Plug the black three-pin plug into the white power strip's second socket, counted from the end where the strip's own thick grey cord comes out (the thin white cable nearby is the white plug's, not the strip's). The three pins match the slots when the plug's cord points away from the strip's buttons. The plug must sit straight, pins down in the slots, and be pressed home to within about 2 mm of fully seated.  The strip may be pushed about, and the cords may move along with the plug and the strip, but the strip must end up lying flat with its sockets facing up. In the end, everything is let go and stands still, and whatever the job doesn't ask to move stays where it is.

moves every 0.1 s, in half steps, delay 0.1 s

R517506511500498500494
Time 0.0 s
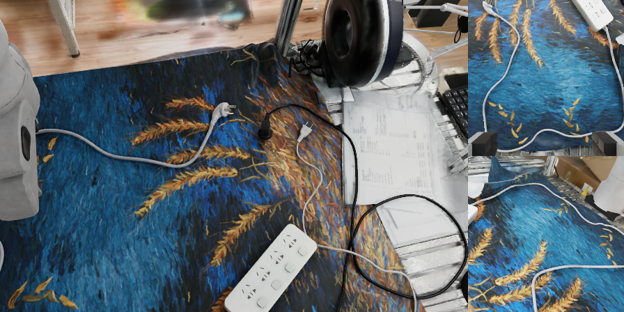C562 R444624311498600501525501403077e335536283

R534514524500496500494
R555524540497490501492
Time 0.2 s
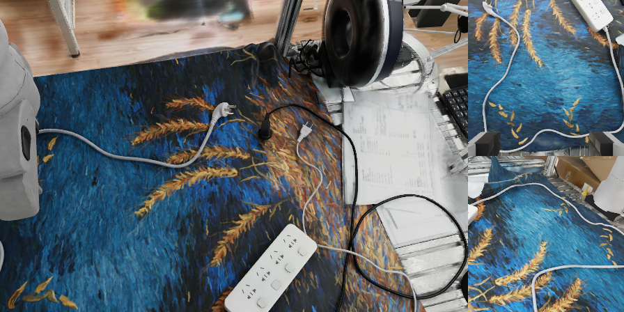C562 R445624311498600501525501403070e335535283

R573534553496482502500
R578540556495478504500
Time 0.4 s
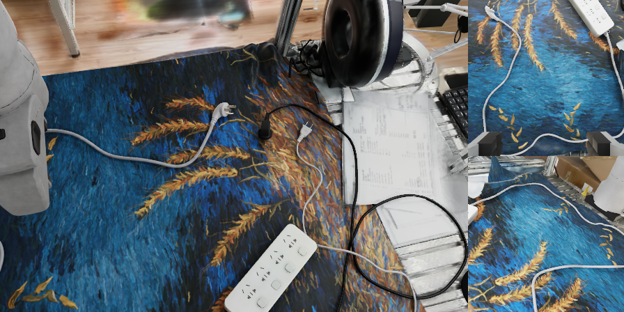C562 R448624314500600501526501404065e339534284

R585544556494472506496
R589548554494468506495
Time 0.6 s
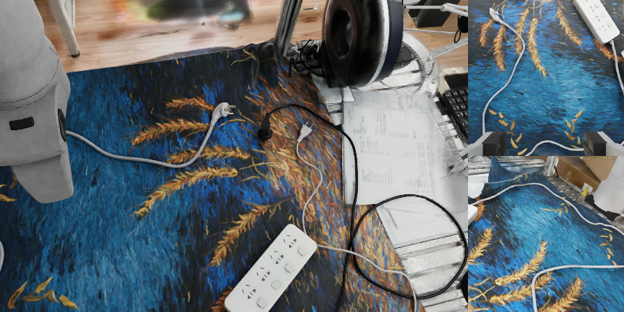C562 R452626318500600500531500405062e346532285

R592548553492466505500
R592550556492464505500
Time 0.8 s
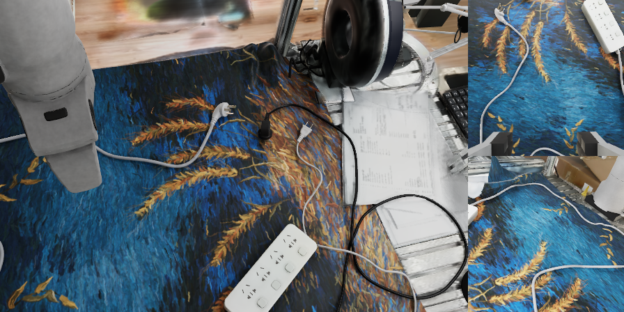C562 R458629321499600499538499407056e354530288

R592552556491464504494
R591552558491464504494
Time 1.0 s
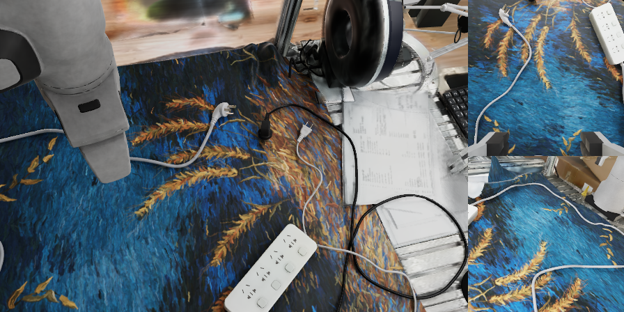C562 R464632325499600497545498411057e362529290

R592554556492464502492
R591554558493462503500
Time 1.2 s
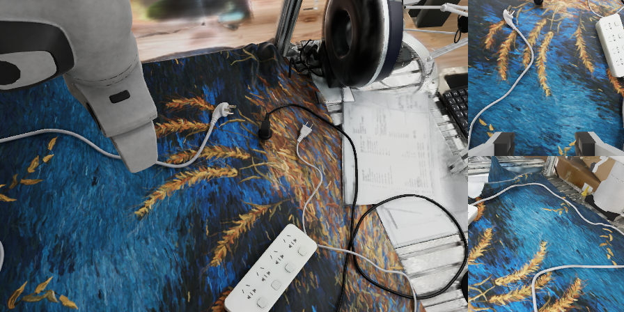C562 R469634329499600495552496415050e370529293

R591556555493462503500
R591558555493462503500
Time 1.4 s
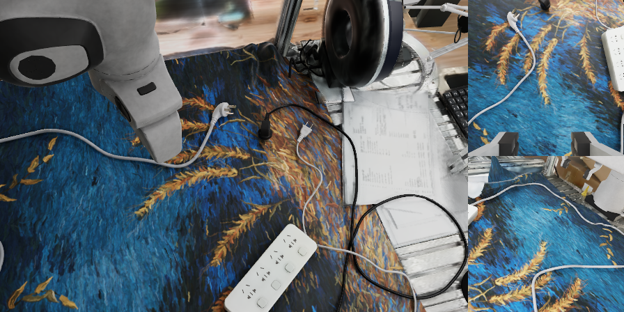C562 R475638333500600494559495419044e378530296

R591558555492464502500
R590560557492464502500
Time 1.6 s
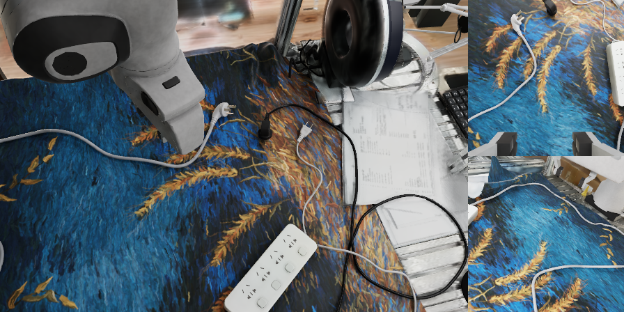C562 R480641336500600492566494425045e385531299

R590560557493464503500
R590562557494462501500
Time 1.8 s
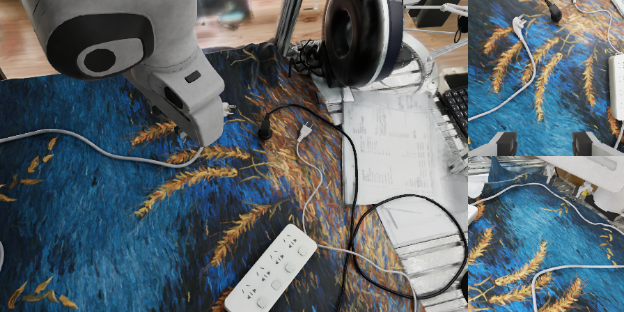C562 R486644340500600490571493430045e392534301

R590562557494462501500
R588564556494462501500
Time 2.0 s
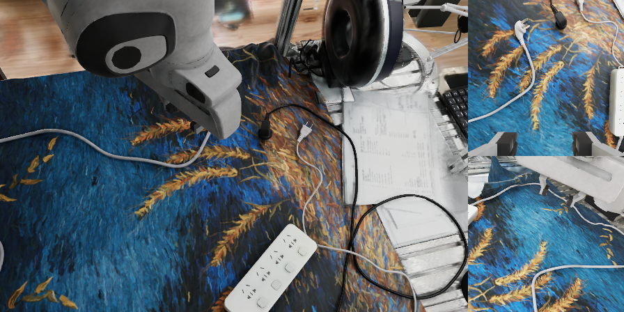C562 R491648344501599489577492437045e398536304

R588566556494464501500
R588566556493464500500
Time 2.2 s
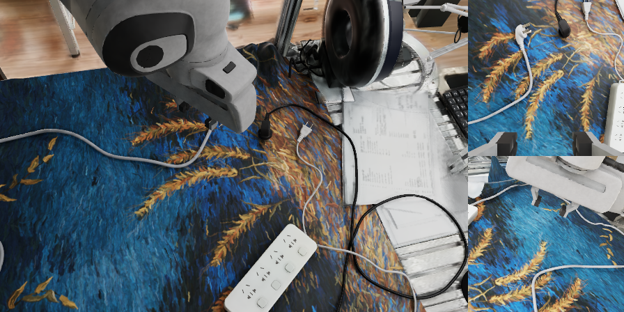C562 R496651347502599488582492444045e404540307

R588568556493464500500
R588568556493462500500
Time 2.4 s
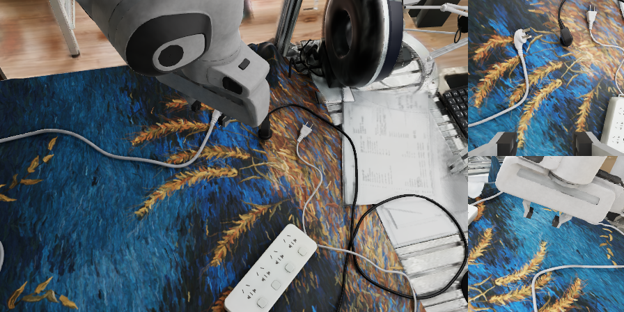C562 R501655351503599487586491451045e409544309

R587568557494462501500
R588568556494464501500
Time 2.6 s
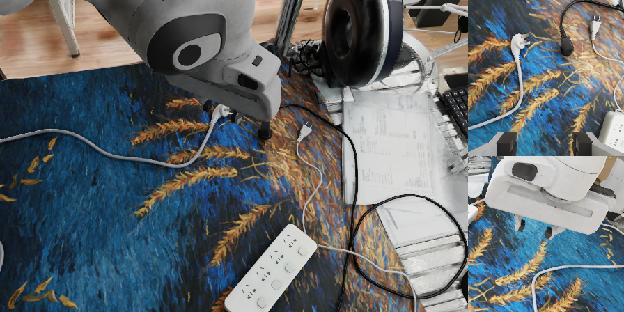C562 R506659354504599486590490458045e415548312

R586568555493466503500
R583566552493468503500
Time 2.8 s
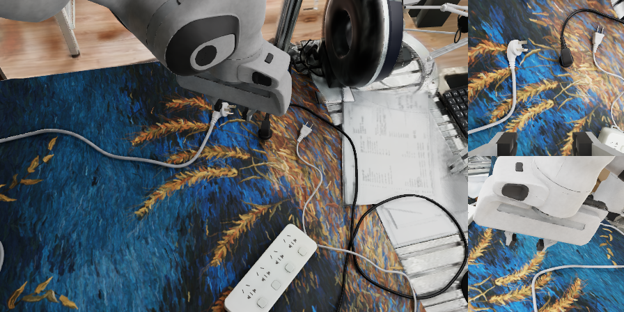C562 R512663358506599485593489466045e419553314

R563552540493476503500
R554546534493482503500
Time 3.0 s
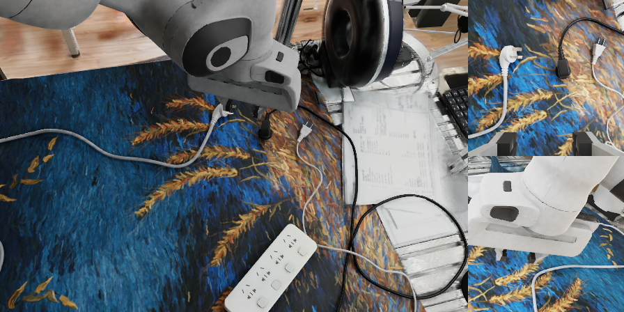C562 R517668361507599485596489473045e424558316

R548540528493486503500
R547534527495488504500
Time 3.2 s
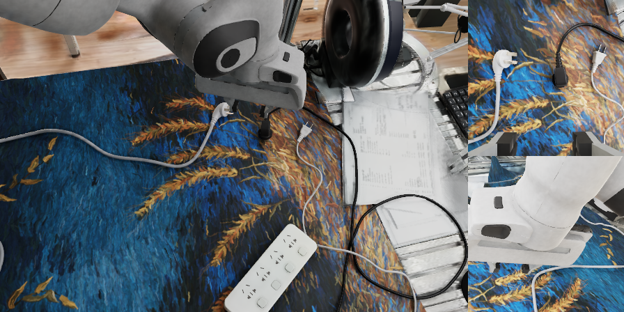C562 R520671364507599485596489476045e426562318

R543532525496490502500
R535528520496492502500
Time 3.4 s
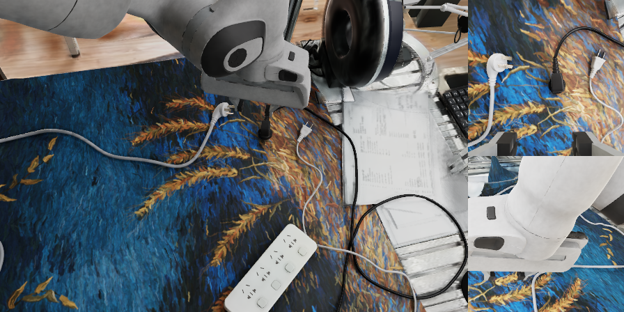C562 R523672365508598484597489478045e428566319

R530526516496494502500
R524524515496494502500
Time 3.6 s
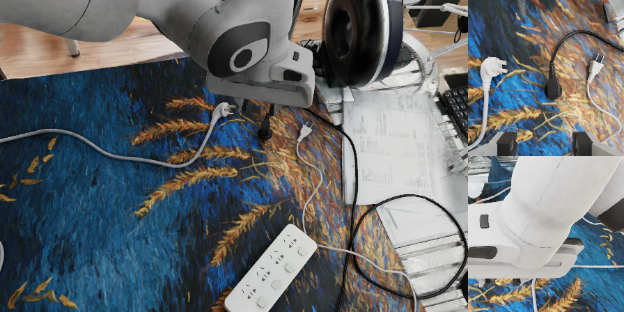C562 R525674367508598485597489479045e430568320

R522522514496494502500
R522520514496494502500
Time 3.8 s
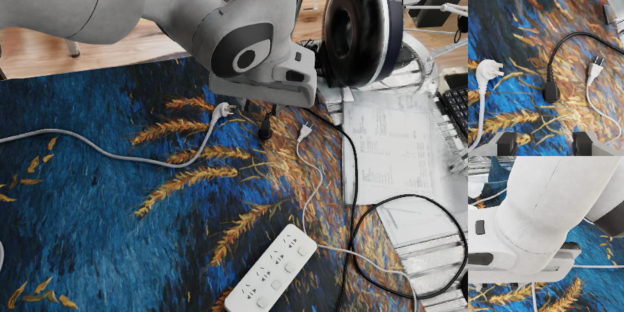C562 R526675367508598485597489479045e431570321

R520520513496496502500
R521520511496496502500
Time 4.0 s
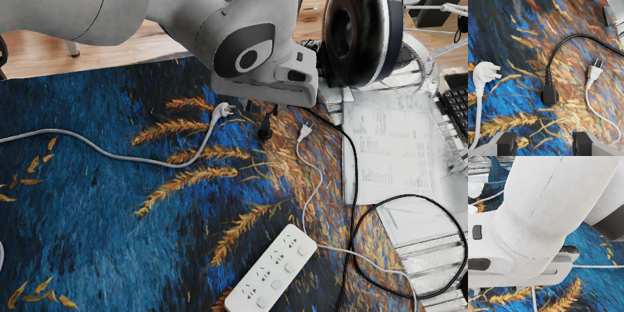C562 R527676368508598485597489480045e431572321

R516516508496496502500
R513514506495496504500
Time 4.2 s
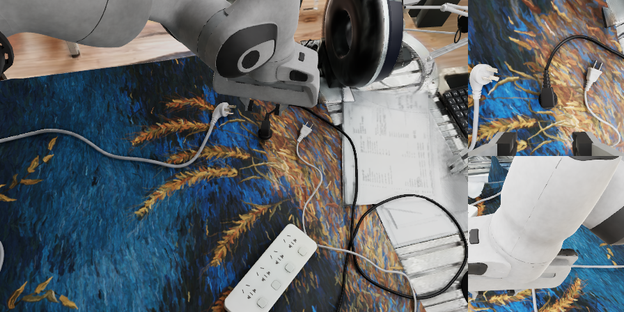C562 R528677369508598485597489480045e432573322

R510510504495496504500
R507508504496496502500
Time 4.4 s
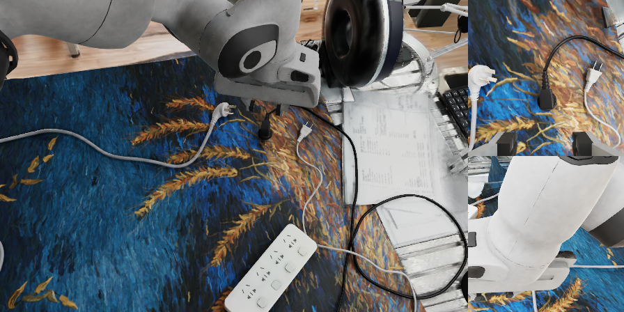C562 R528677369508598484597489479045e432574322

R507508504496496502500
R505508503496496502500
